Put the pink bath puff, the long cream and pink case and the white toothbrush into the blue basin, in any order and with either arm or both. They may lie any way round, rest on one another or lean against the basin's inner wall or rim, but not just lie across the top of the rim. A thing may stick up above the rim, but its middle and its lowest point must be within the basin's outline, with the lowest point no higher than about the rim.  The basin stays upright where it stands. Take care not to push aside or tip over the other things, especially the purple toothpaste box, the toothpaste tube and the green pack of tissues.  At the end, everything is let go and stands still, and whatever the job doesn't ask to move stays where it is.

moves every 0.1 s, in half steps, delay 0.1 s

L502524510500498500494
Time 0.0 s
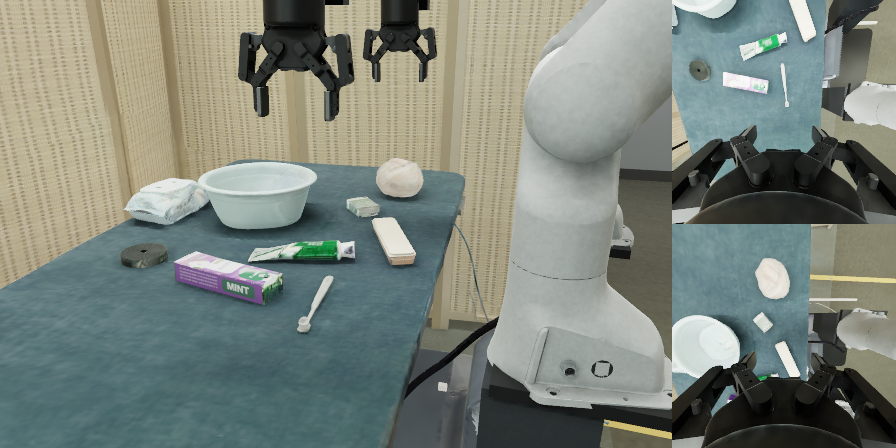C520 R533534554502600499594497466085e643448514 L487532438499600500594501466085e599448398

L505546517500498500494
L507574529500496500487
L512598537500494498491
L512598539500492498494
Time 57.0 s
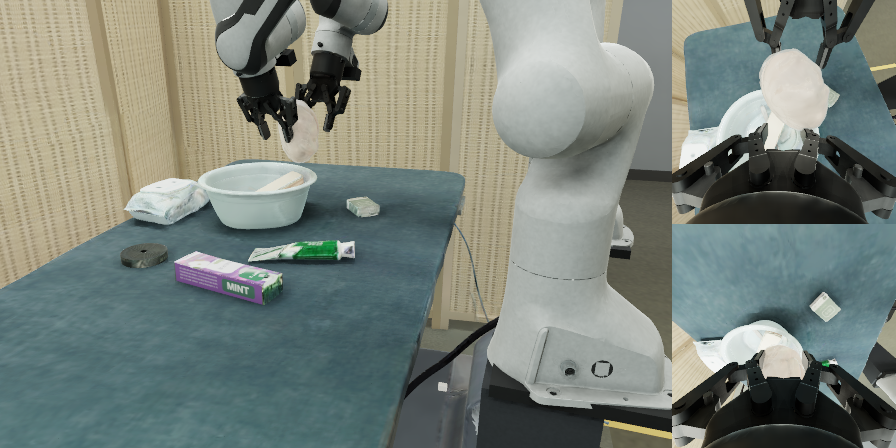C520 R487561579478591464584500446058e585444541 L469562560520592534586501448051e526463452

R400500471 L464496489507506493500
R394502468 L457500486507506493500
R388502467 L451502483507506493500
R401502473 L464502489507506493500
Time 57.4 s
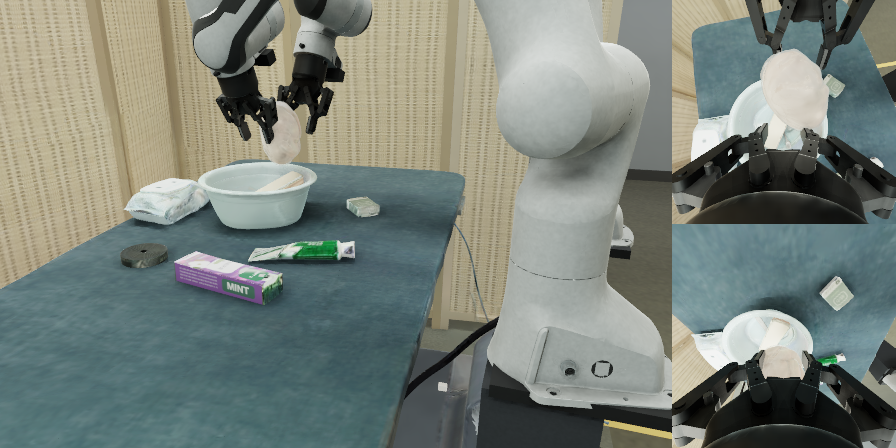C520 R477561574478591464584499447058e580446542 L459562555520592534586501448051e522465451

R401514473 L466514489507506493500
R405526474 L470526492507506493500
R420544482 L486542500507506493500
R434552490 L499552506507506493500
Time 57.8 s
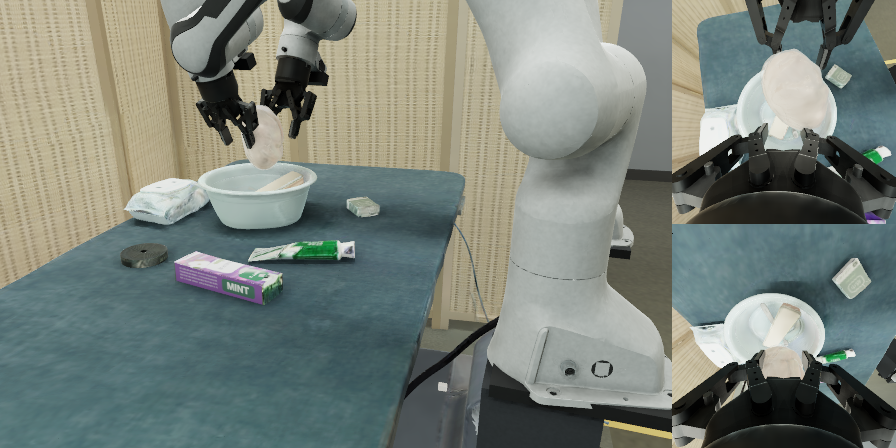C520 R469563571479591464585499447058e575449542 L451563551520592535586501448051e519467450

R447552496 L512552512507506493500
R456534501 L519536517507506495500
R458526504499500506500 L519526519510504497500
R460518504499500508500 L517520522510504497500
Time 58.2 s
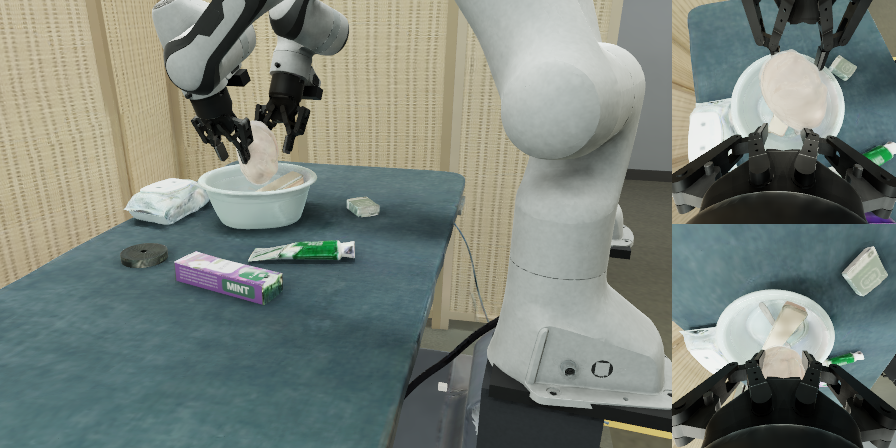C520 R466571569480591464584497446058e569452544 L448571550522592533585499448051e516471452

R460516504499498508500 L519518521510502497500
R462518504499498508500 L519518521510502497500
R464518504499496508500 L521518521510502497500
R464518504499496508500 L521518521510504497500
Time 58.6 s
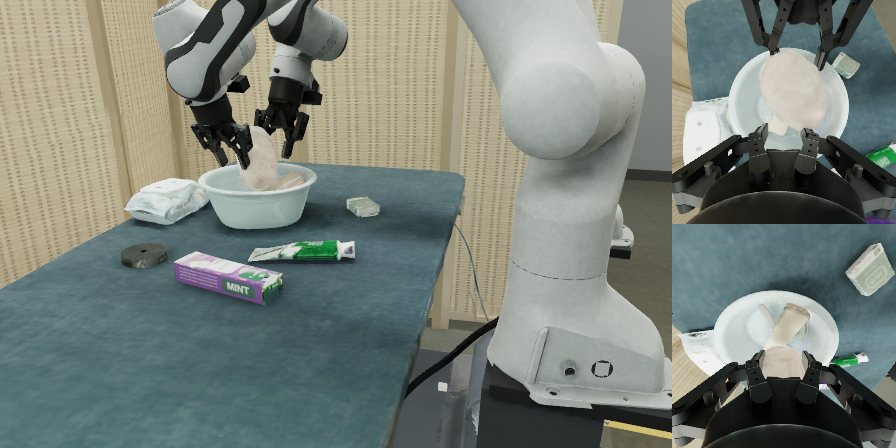C520 R465574569479591464583497445058e567453544 L448574550522592533585499448051e515473452

R466518503499496508500 L521518521510504497500
R466516503497496509500 L521516521510504497500
R466510503497496509500 L521510521510502497500
R466504505499496508500 L521504521510502497500
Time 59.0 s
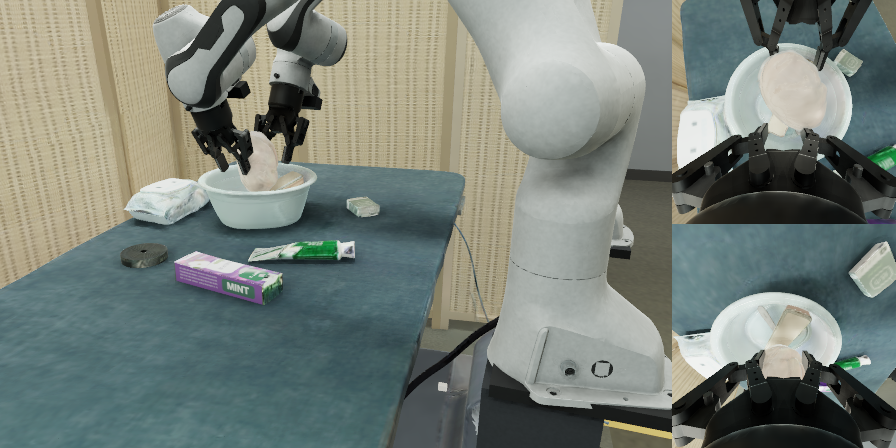C520 R465576569479591464583497445058e566454545 L448577550522592533585498447051e514474453

R466500505499496508500 L519500521510502498500
R464498505499496508500 L519498521510502498500
R468498503499498506500 L521498521510502497500
R478502499 L521498517510502497500
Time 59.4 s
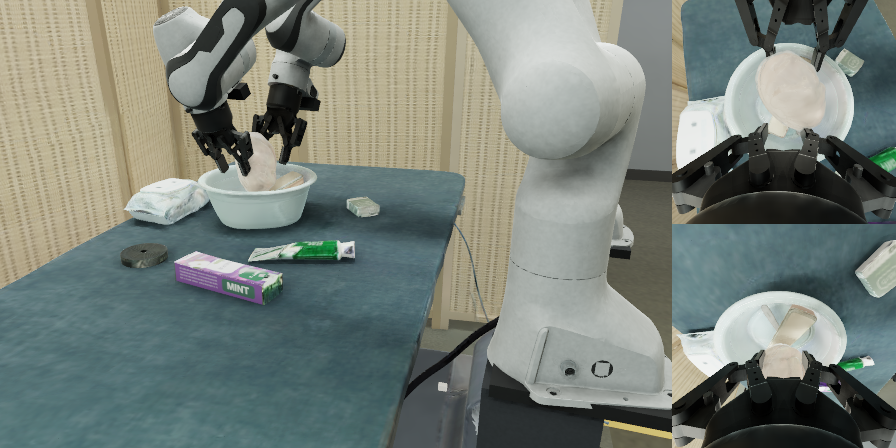C520 R464577569478591464584499445058e565455545 L448577550522592534585499447051e514474453

R489504496 L518500513506502499500
R499504492 L514498510
R503504491 L509498507
R505504491 L509496505
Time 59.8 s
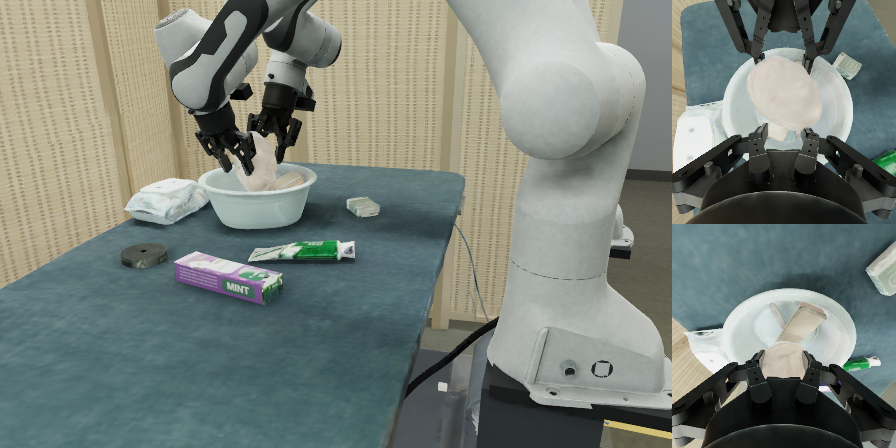C520 R460576570476590464584501445058e564456546 L449577552524591535584499446051e514474453

R506504489 L507496505
R506504489 L507498505
R506502489 L507496503
R506502489 L505496503
R507502491 L505496503
R507502491 L505496503
R507502491 L505496503
R507502491 L505496503
R506502489 L505496503
R506502489 L503494504
R506502489 L503494504
R509502493 L502494500504498499507
R512502496 L500494498504498499507
R514502500498498498505 L497496492504498499510
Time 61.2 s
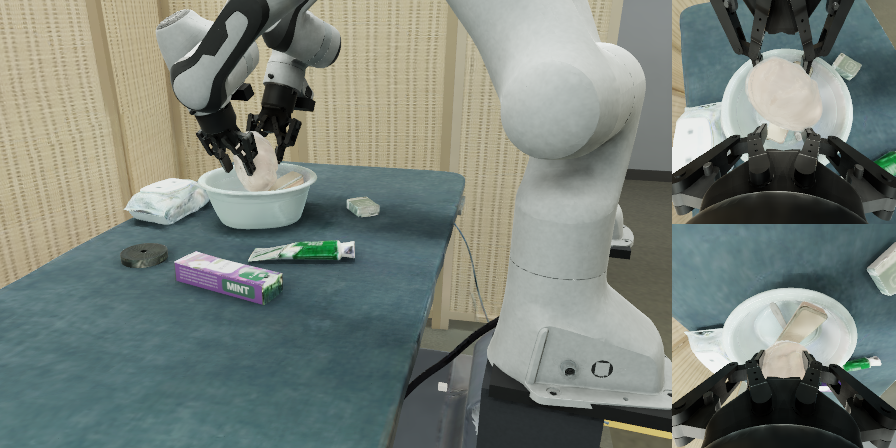C520 R460576570476590464584501445058e563456546 L450578552524590535584499446056e514474453

R517502507498498498505 L494496487502500500505
R520502511498498498510 L493496481502500500510
R523502519498500498506 L492498473500500500506
R528500526498500498510 L489498467500500500510
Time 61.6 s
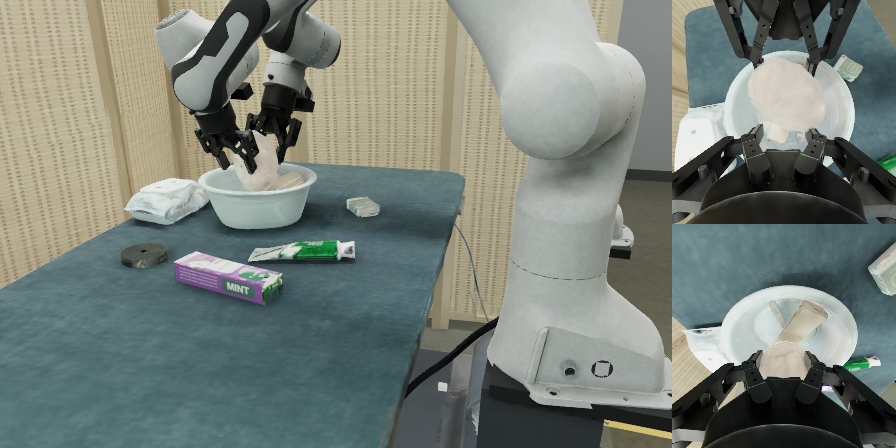C520 R460577569476590464584501446068e563456546 L449577553523590537585500447067e514474453

R530498534500500498505 L488498459500502500505
R535494543500502498510 L484496452500502498508
R538490549500502498505 L484494446
R543482554500502498508 L483488440498502498508
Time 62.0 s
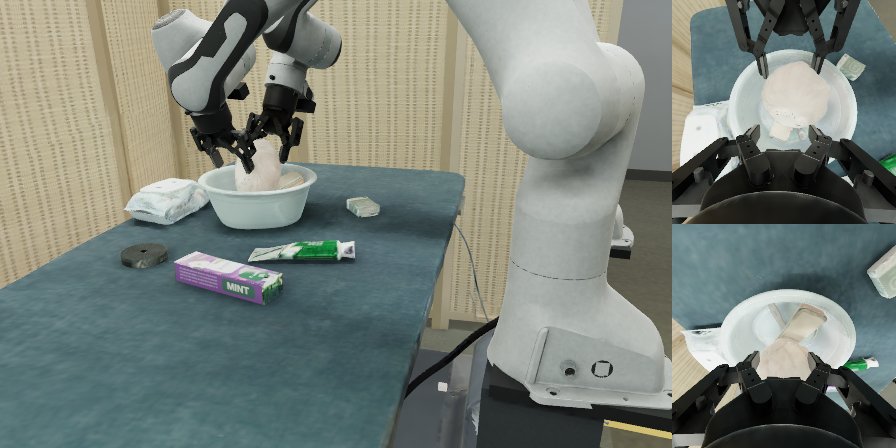C520 R461577571476590463585501447077e563456546 L447577551523590538585501447077e513474452

R545476556 L484480436
R545452556 L490458437496504499505
R544428552 L494438436495504497500
R542400548 L501412439495506495500
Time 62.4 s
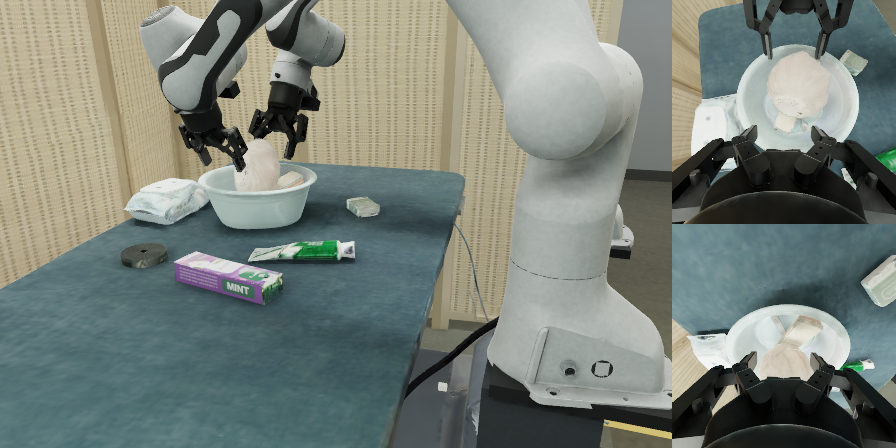C520 R463576575476589462585501447083e564456548 L443575548521589539586502448083e513474451

R542382546 L503392439493506495500
R539382543 L503394441493506495500
R539392541503504493500 L503404443493504497500
R536428535503506493500 L504440447491502497500
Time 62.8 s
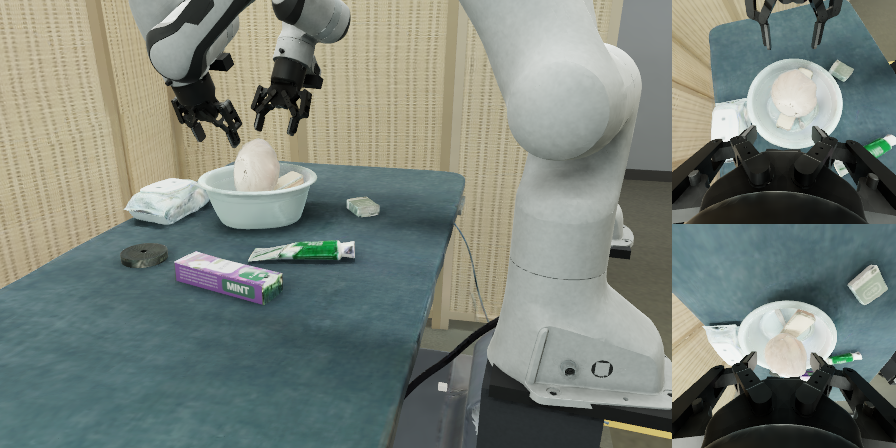C520 R465561578474589461586502448083e571451546 L441560545522589541585503447085e515468447

R533460531503506491500 L507474452489500496500
R531484530503506491500 L509498456489500496500
R529496530502506490500 L509508456489500494500
R529498530502506490500 L508510458489500496500
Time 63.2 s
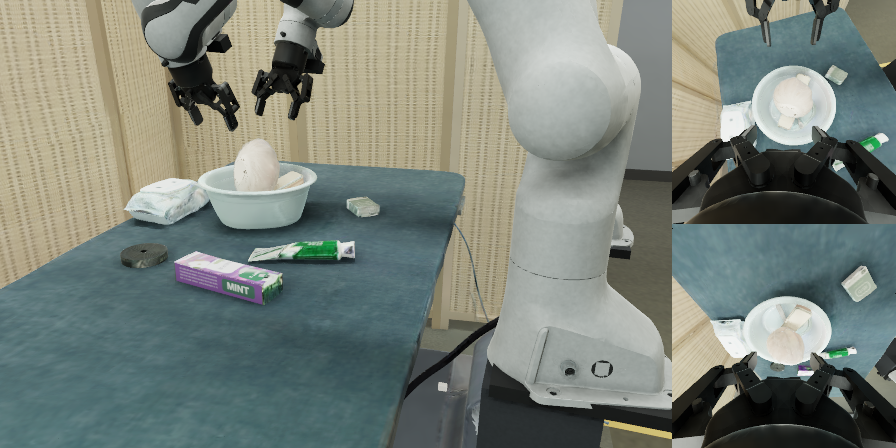C520 R466555578474588461586503449083e574449545 L441553544522589541584504447085e517466445

R527498530503508491500 L508510458489500496500
R522494527503506493500 L504508461491500497500
R515492518 L505502469494500499500
R509492507 L505498481
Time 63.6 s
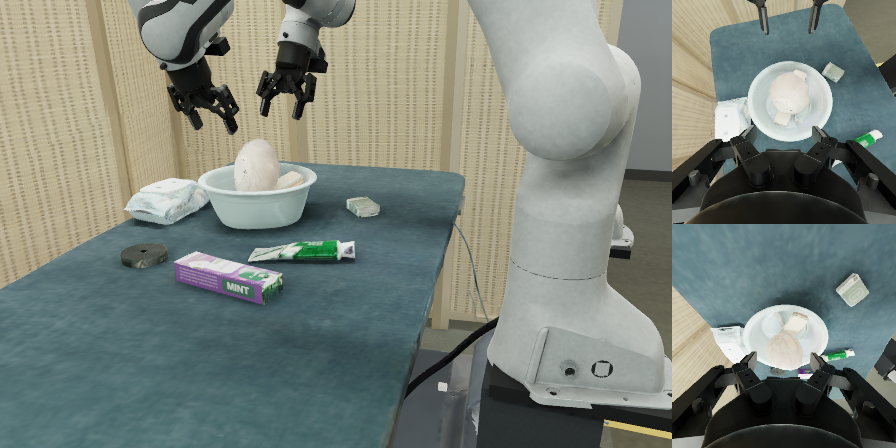C520 R469555582476590463585500447083e575449545 L441555541524589538585501447085e517465445

R502492498 L507494491
R499496494 L506494497
R499498494 L504496501
R499502496
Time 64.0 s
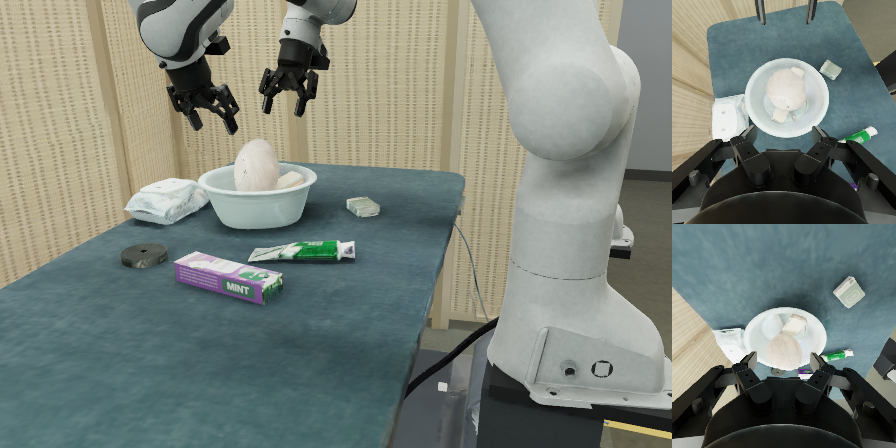C520 R470554583477590463584500446083e576449545 L442554539523590537585500447085e517464444

R499502496 L501502504
R499504496 L499504504
R499504496 L499502504
R500504498 L497502505
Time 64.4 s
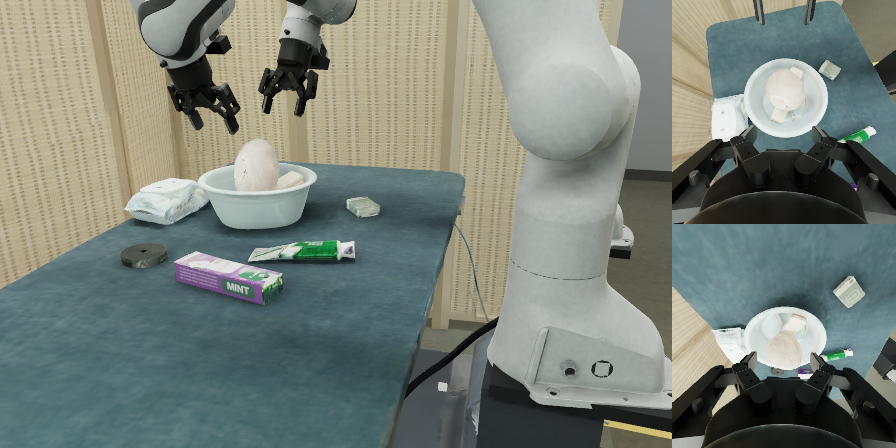C520 R469554582477590463584500446083e576449545 L442554539524590537585500447085e518464443

L497502505
L497502505
L497502505
L497502505
L497502505
L497502505
L497502505
L497502505
L494502503
L496502503
L496502503
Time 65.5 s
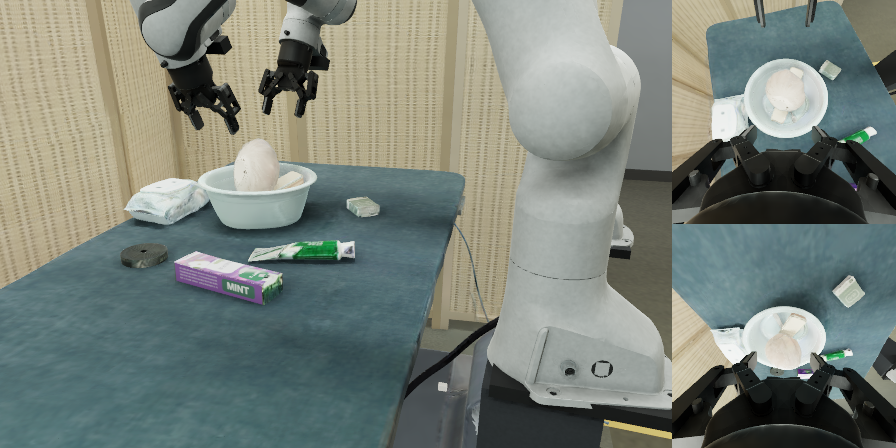C520 R470554582477590463584500446083e576449545 L443554539523590537584500446085e518464444

hold
hold
hold
hold
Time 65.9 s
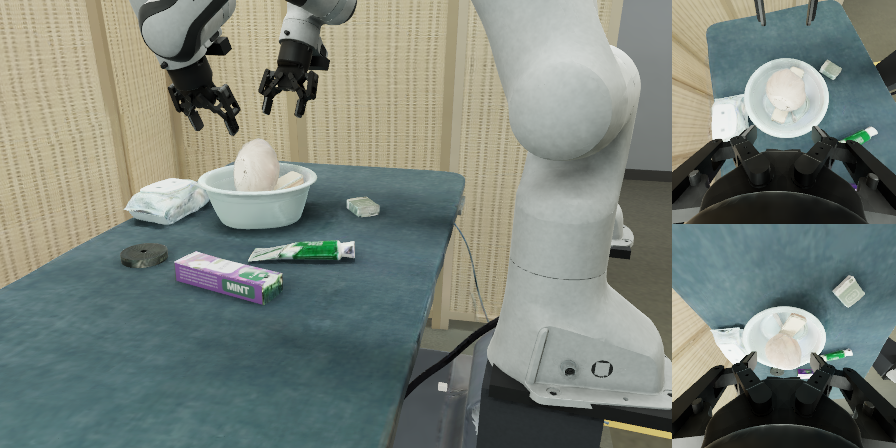C520 R470554582477590463584500446083e576449545 L442555539523590537585500447085e518464444

hold
hold
hold
hold
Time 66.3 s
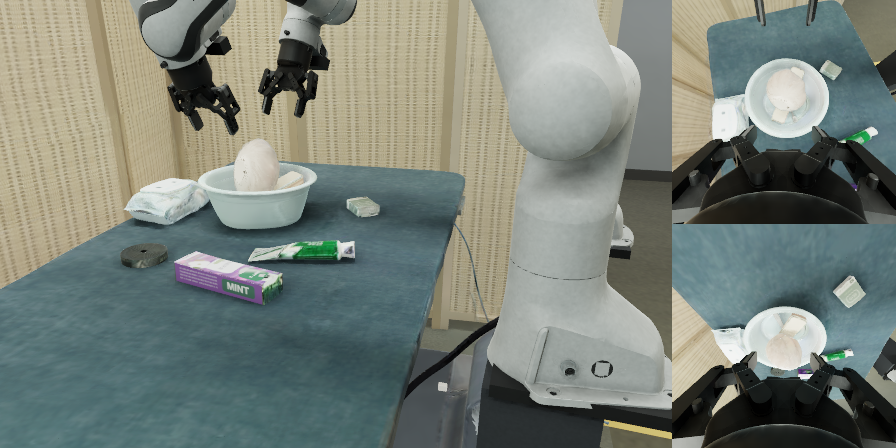C520 R469554582477590463584500446083e576449545 L442555539523590537585500447085e518464444

done
